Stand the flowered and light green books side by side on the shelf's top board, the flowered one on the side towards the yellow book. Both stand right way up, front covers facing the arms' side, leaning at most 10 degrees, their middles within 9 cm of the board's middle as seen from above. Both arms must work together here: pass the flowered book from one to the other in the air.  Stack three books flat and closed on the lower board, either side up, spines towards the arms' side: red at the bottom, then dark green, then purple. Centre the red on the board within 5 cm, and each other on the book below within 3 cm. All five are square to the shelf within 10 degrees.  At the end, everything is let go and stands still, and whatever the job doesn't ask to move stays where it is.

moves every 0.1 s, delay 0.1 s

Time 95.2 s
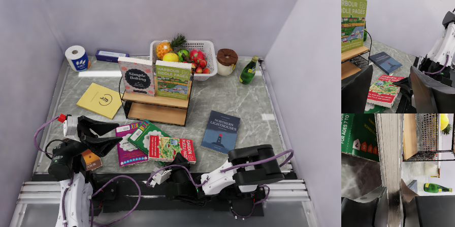C559 R515728334464530588518410539015 L464666333587470539533476409061

R499472498498498500485
R498465498
R496460499
R495466500
R496476500
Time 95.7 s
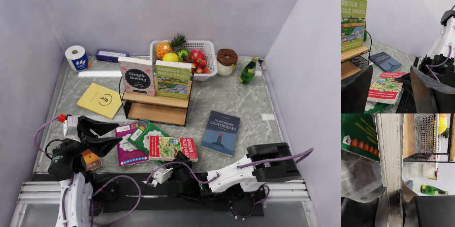C559 R516721333462534586515410542015 L464666333587470539533476409061

R498484500
R497487500
R495486500501501504490
R494485500501501505490
R494485500501501505490
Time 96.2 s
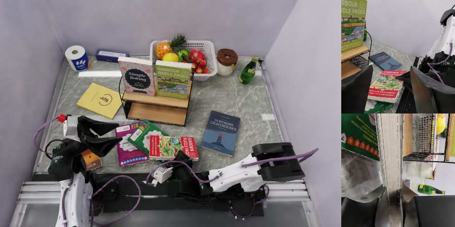C559 R516720333462535586512410542015 L464666333587470539533476409061

R495487500501501505490
R498491501501501503490
R501496501
R502499501
R502499501
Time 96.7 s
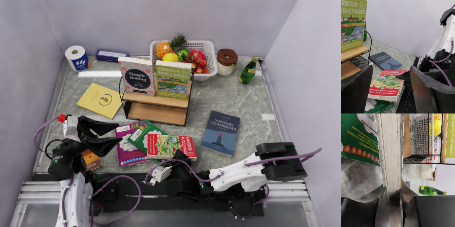C559 R514717333461534586517411542015 L464666333587470539533476409061

R502499501
R502499501
hold
hold
hold
hold
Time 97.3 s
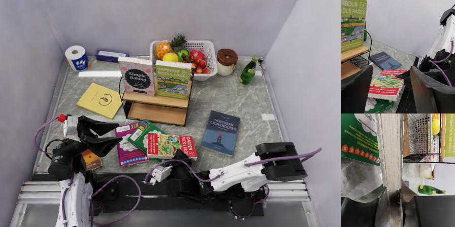C559 R515716333462533586517411541015 L464666333587470539533476409061

R498491495498494501490
R495481489497488502490
R493469484495482505490 L499500503
R492465480493478507490 L498500505501498500500
R492478481493480504490 L498500506
R492480480493479503490 L503500505506498501500
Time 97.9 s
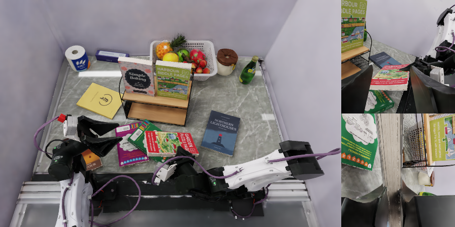C559 R515704331450529581523414545015 L464666333587470539533476409061

R491480479493477504490 L507500504512498502500
R490483480494479503490 L507500503512498501500
R491473479493478507490 L510500503515498501500
R491469477493477508490 L512501502517498502500
R490472478494478507490 L512502500516498502500
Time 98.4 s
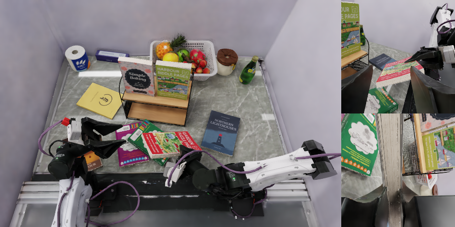C559 R516694328435528570522418553015 L468666330589467531529488405061

R493466477494477510490 L513503497517498503500
R494464476494477511490 L513504498518496503500
R494469477494478509490 L512504498516497503500
R495463475494477511490 L513504494518497504500
R496461472494475512490 L513503494519496505500
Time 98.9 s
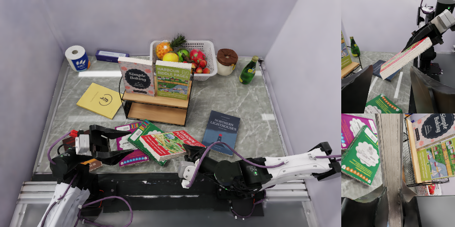C559 R518681324420521556522424560015 L475667324592464516521509403061

R496467474495477510490 L511501494518496504500
R497464470494476512490 L512499489521497505500
R497462466494474513490 L511499489524496506500
R494469469495477511490 L507498492520495505500
R492469464495475512490 L507496485523498505500
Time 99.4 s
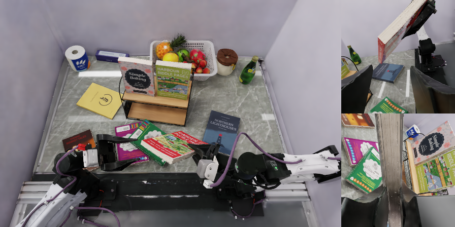C559 R522669318409511539520430568015 L480669316594467503514530406061

R491470460495474513490 L506495484524498505500
R490475465495477511490 L505494487520498503500
R489477463495477511490 L503491484519500502500
R487480462495478510490 L501491489517498501500
R487481461495478510490 L500488487516500501500
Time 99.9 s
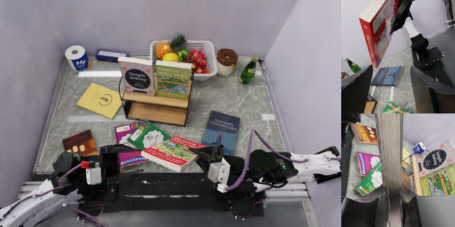C559 R522665312403506525514432572015 L483670308596473491506549413061

R488481463495479511490 L499486485515502500500
R488482466495481510490 L499487491513500499500
R488485469495483509490 L499489495511499499500
R488489470495484508490 L500490494509499499500
R488492471495485507490 L499488494508500499500
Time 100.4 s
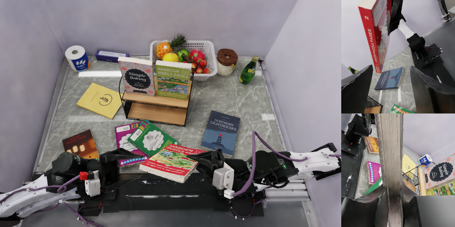C559 R520663306401503513507433574015 L484669303596476483501560420061

R487494472496485507490 L499488495507500499500
R487496472496485506490 L500488496507500499500
R488496474496486506490 L500489498506499499500
R489494476496487506490 L500490498505500498500
R490493478496488506490 L499489500504499498500
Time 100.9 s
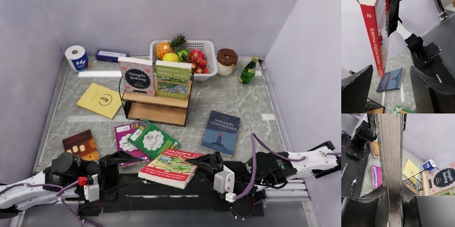C559 R519663303400502507504434575015 L484668300596479480498564423061

R490493479496489505490 L499489502503499497500
R491493480496490505490 L499489502503499497500
R491493480496490505490 L499488501503499497500
R491493482497491505490 L499488500503500497500
R493493487497493504490 L499490499502500497500
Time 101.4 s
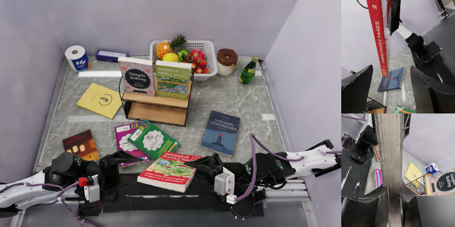C559 R518663301400501503502435576015 L484668300596479480499565424061

R496492491498495504490 L499494499
R499491495499496504490 L499497499
R501493498500498503490 L499498499
R501497500
R502500502
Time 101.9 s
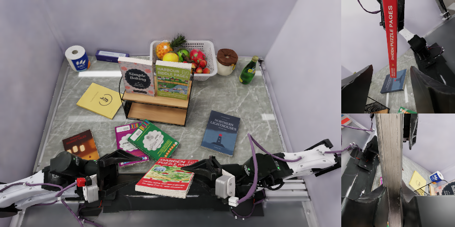C559 R516662297400497496499437578015 L483666300595478480500566425061

R502501503
R501501503
R501502502
R500502502
R500502502
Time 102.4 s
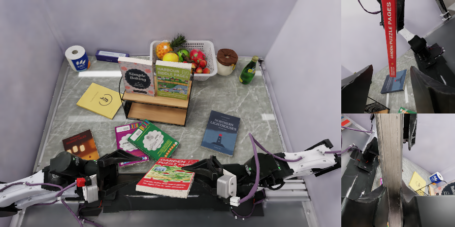C559 R517661297400496496499437578015 L483666300595477480500566425061

R500502502
R500502501
R500503501
R500502500
R500502500
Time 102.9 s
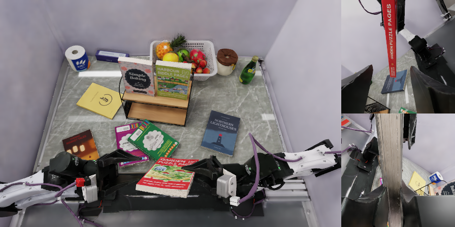C559 R517661297400496496499437578015 L483665300595477480501566425061

R500502500 L504498498
L506496495499499502500
L510492493499498502500
L513487494499495503500
L518487501500492503500
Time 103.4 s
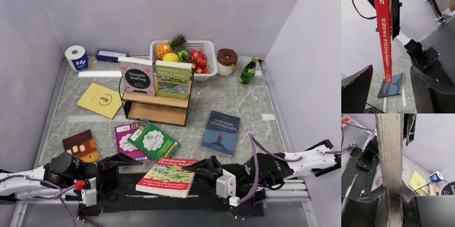C559 R517662297400497496499437577015 L484664296594477476496566425061

L521488506500491502500
L516491509500492500500
L515489509500493498500
L512485504500496496500
L513484501500498496500
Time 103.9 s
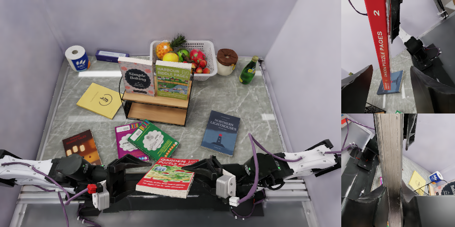C559 R517662297400497496499437577015 L491664296597482482498565424061

L513486500500499497500
L511486499500500496500
L509485499500500496500
L508485499500500496500
L509486499500500496500
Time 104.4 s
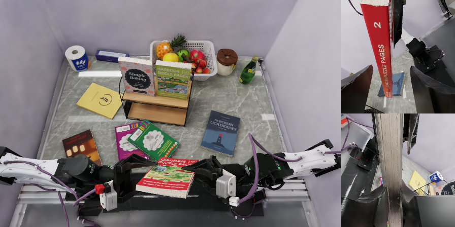C559 R517662297400497496499437577015 L496663295597482483499565424061

L507487499500500496500
L505488499500500497500
L502489499500500497500
L500489499
L500490499
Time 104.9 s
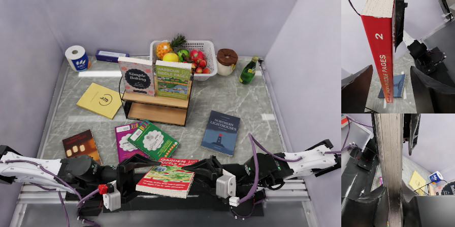C559 R517662297400497496499437577015 L498662295597481484500565424061

L501491500
L501492500
L501495500
hold
hold
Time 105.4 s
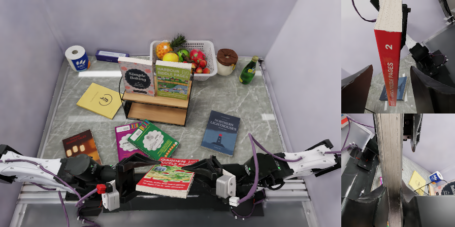C559 R517662297400497496499437577015 L498659295596479484501565424061

hold
hold
L500501499501501500460
L500500499501501500460
L500500499500501500460
L500500500500500500477
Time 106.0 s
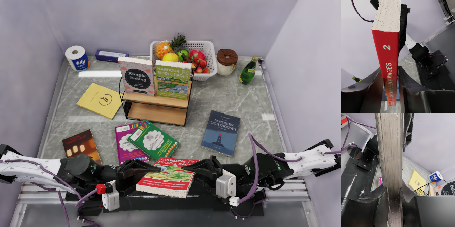C559 R517661297400497497499437577015 L498659295596479483501565424021

L500500500500500500481
R500502499 L500500501500500500486
R500502499 L500500500500500500486
R500502499 L500500501500500500486
hold
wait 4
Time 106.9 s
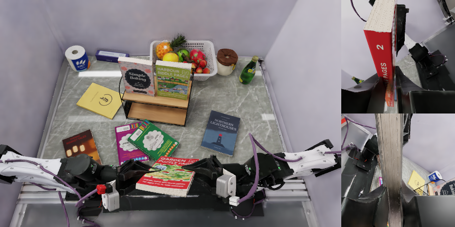C559 R517661298400496497500437577015 L498659295596479483500565424015

hold
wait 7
R505502499500500499540
R510502500500500499540
R521503501500500499537
R530505504500501498505 L499496499
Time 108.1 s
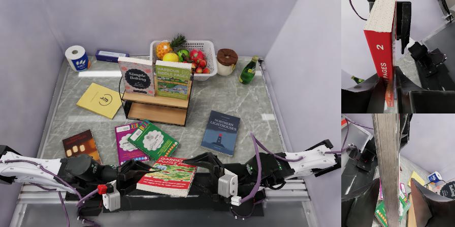C559 R518660297400495496500437577053 L498660295597481483499566425015

R534508505500502497500 L499498498499501499490
R533510509501505496500 L499502497498501501490
R522513512501509494500 L493506506493499505490
R513515516502514492500 L486510515488497508490
R496520522502524490500 L478511527484492510490
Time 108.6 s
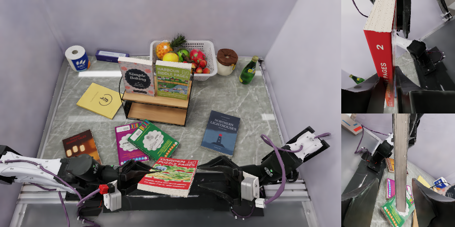C559 R529662293401494487493438578055 L498663296597485484498564423015

R484524525501531489500 L473508533482489509490
R483522522501528491500 L478501521486493505490
R479526520499529492500 L479505519486493506490
R479528520497530493500 L479511519485493508490
R476532521497532493500 L474515524484489510490
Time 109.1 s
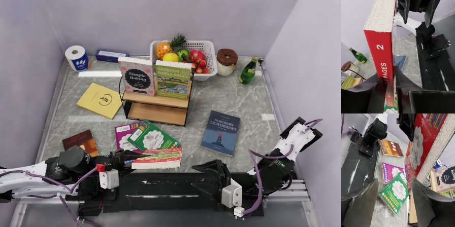C559 R524669296401506509503435576055 L490665308600492502506551414015

R474537519498533491500 L470512526483487508490
R476541520500532491500 L470509520484487507490
R480539521500532492500 L471508517484488506490
R482538524501532493500 L472506516486487506490
R484537525502531494500 L472503516487486505490
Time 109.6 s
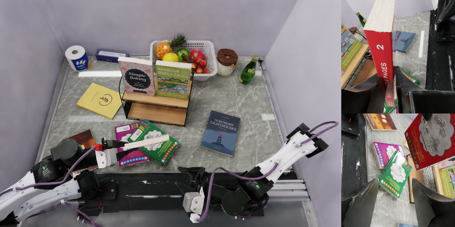C559 R512684299411520540516431571055 L479670322596505527524538410015

R492522521501524498500 L481501507491492503490
R492517521501524500500 L486501504492494502490
R491513522502525501500 L490503503493495502490
R492509519502523501500 L493501502494497501490
R492516521505524499500 L496498501496498500490
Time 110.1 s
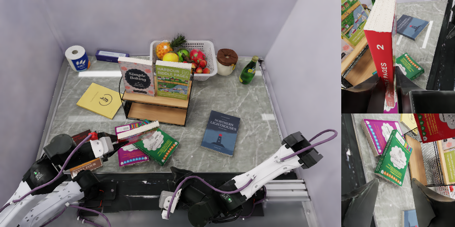C559 R505698305426529561524426563055 L471671327590513542537531412015

R493517523506524498500 L500498498497501500490
R495510523506522499500 L503497495498503499490
R495516526508523496500 L503496495499503499490
R497518527510524496500 L503496496499503499490
R498512524510521497500 L503496496
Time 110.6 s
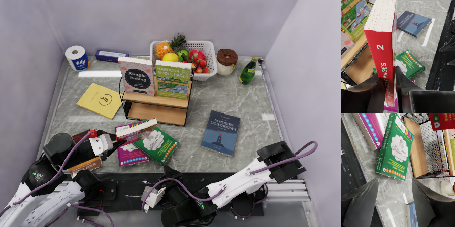C559 R500709310443533575530423557055 L470671328589515544539529412015

R497516526512521495500 L502497498
R498516528513521494500 L501499499
R496510527513520496500
R496512527513518495500
R500508524513515496500
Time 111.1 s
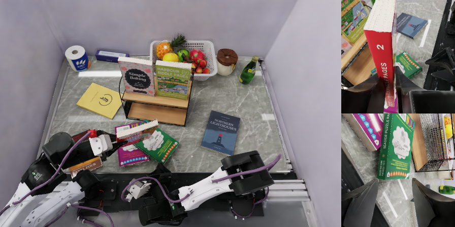C559 R494720318463533587534418546055 L471670327590514541536528411015

R498504522513514497500
R498502520513513497500
R500499518513511496500
R504494514512508497500
R507493512511506497500
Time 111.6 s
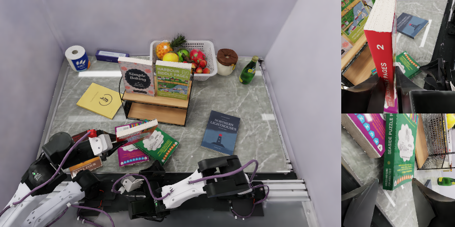C559 R490728323474532591536415539055 L470670327590514542537528411015

R507492511511505498500
R507494511511504498500
R506496511511504498500
R506497511511504498500
R509498511511503496500
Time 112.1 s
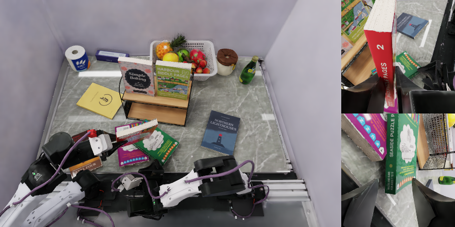C559 R489729324476531592537416538055 L470670327590514542537528411015

R510497511511503495500
R512494510511503495500
R512493509510504495500
R513493508510504495500
R514493508510504495500
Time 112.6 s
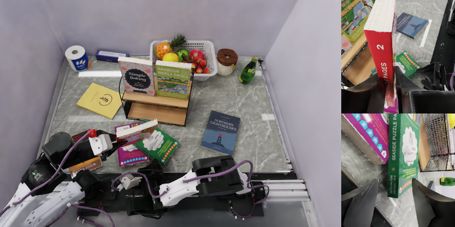C559 R488730325475530592538416538055 L470670327590514542537528411015

R514493508510504494500
R513493507510504495500
R511494506508503495500
R508494504506502497500
R505495503504501499500
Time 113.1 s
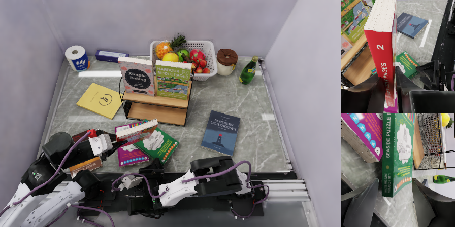C559 R490730327478526594535412532055 L470670327590514542537528411015

R502496501
R500497500
R497498499
R497498499
R497499499
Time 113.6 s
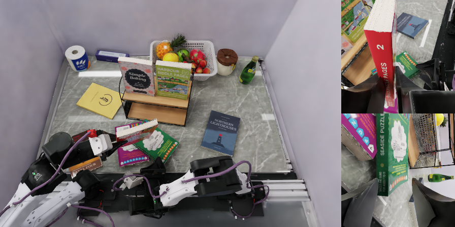C559 R492729327480523595534410528055 L470670327590514542537528411015

R497499499
R497499499
R497499499
R498499499
R498499499
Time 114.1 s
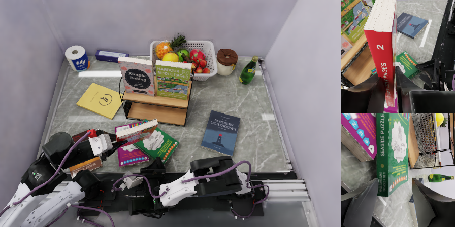C559 R492729327480523595534410529055 L470670327590514542537528411015

hold
R499500499498502501494
R500500499497504501494
R501500499496507500495
R502503499495510499500
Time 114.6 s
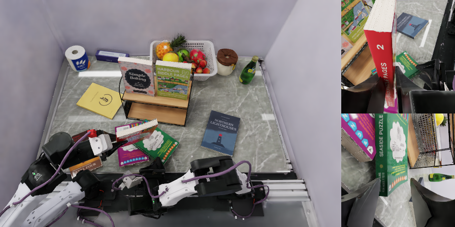C559 R491727327481523595536411529050 L470670327590514542537528411015

R508510500494511496500
R513514500494511493500
R516519503495509493500
R513523504496506494500
R510527506497504495500
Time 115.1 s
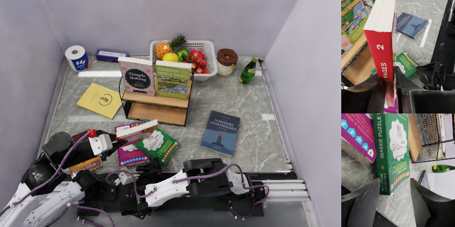C559 R490728327490527596540413529050 L470670327590514542537528411015

R506529507498503496500
R506525510498502497500
R507522513498501497500
R508517515499500497500
R507512516499500497500
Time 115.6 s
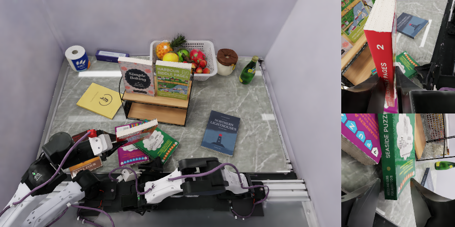C559 R492734331494528596540413528050 L470670327590514542537528411015

R503506510
R500502509
R500499508
R502499509
R502499508
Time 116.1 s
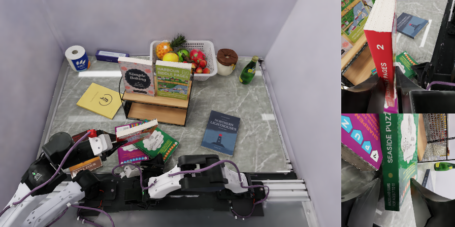C559 R493737335495528596538412528050 L470670327590514542537528411015

R501499508
R501499507
R503499508
R503500508
R502500505
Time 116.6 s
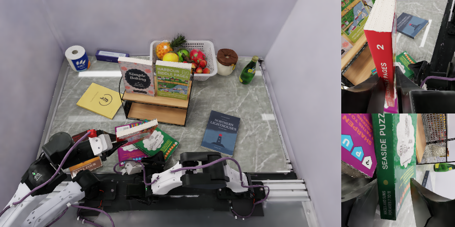C559 R494737338495527596537411527050 L470670327590514542537528411015

hold
hold
hold
hold
R502497500498499501460
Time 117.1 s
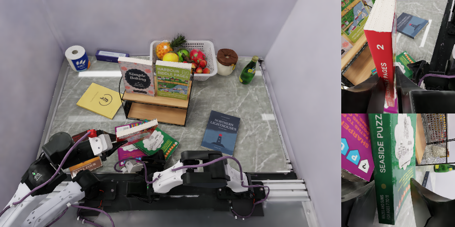C559 R494737339495528596538412528050 L470670327590514542537528411015

R502495500498500501460
R502490501499500501462
R501491501498501503471
R502491501498501503473
R503491501498500503474
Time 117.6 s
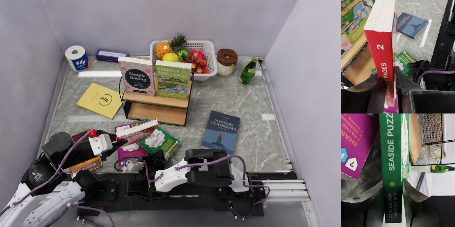C559 R495733340495528596535411528026 L470670327590514542537528411015

R503490501498500503476
R503490500498500504477
R501483500499501504478
R501476501500501503478
R500469500501501503490
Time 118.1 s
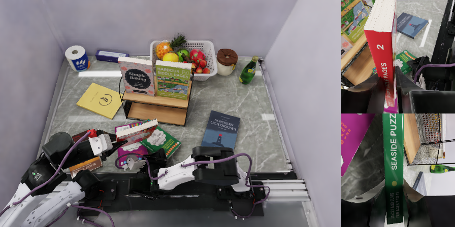C559 R497729340494531595535412531022 L470670327590514542537528411015

R499462501502502503490
R499466502504502503490
R497472502504502504490
R497479503505502503490
R497484503505502503490
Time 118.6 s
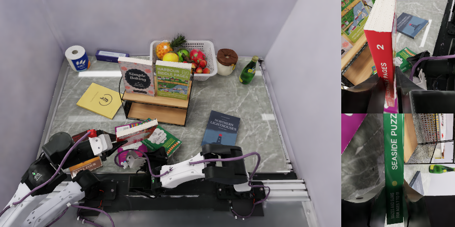C559 R498724340493534594535413534022 L470670327590514542537528411015

R496484503505502503490
R496484503505502503490
R496484503505502503490
R497486503505502503490
R500489503505502502490
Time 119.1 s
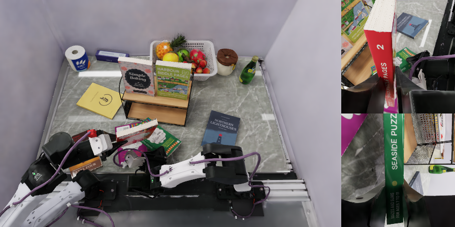C559 R496722340493534594536413534021 L470670327590514542537528411015

R502492502504502501490
R502494502503501501490
R501496501
hold
hold
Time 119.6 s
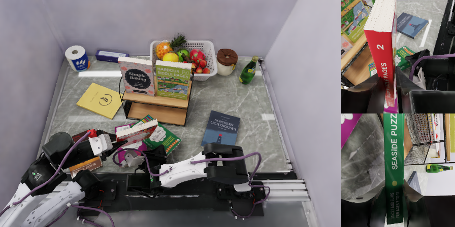C559 R497719340494530595538412530021 L470670327590514542537528411015

R500503500
R500503500
R500503500
R500503500
R501503500
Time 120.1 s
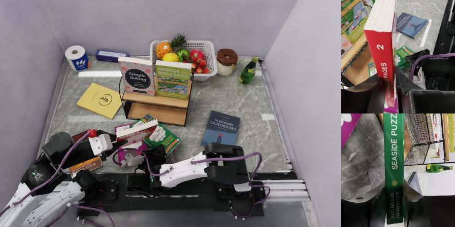C559 R496719340494529595539413529021 L470670327590514542537528411015

R501503500
R502504500
R502504499
R515505495492499500490
R527507490484498501490
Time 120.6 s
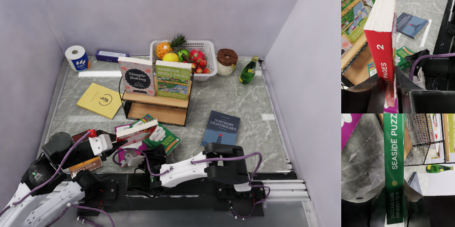C559 R496719340494529595539413529021 L470670327590514542537528411015

R540503488478497502490 L499499502501498500490
R543498486474497504490 L498499504502497500490
R537500488476497504490 L498498505503497500490
R537503489475497502490 L499503514506495505490
R539507489474496500490 L501507523510492509490
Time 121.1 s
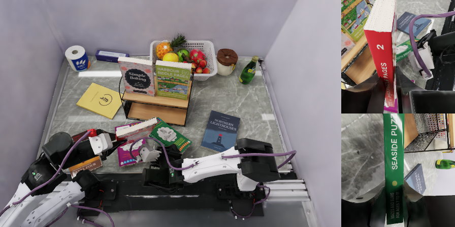C559 R510714338489545589543422545021 L470670328588515544539528413015

R534509489476496498490 L502509524510492510490
R535505489475496499490 L507514530511492513490
R535503489473494500490 L508520534513490515490
R530507488476494499490 L508519531512491513490
R534504488475493500490 L510520529512491514490
